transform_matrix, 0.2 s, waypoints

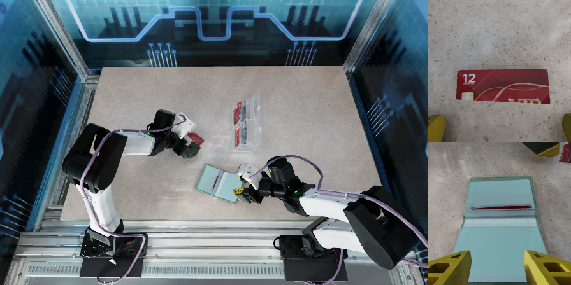R 188 -82 54, 30 78 -56, 93 -36 0, 41. L 382 103 19, 47 -44 -76, -68 -73 0, 93. Camera -169 -12 933, 51 1 -86, 1 -100 -1
right matrix: 0.195 0.934 0.298 0.188 0.520 -0.356 0.776 -0.082 0.831 0.003 -0.556 0.054; gripper: 0.041
left matrix: 0.561 -0.679 0.473 0.382 -0.517 -0.734 -0.441 0.103 0.647 0.002 -0.763 0.019; gripper: 0.093

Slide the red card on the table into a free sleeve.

right matrix: 0.204 0.931 0.303 0.187 0.520 -0.365 0.772 -0.082 0.830 0.000 -0.558 0.054; gripper: 0.042
left matrix: 0.562 -0.676 0.476 0.383 -0.515 -0.737 -0.439 0.101 0.647 0.002 -0.762 0.018
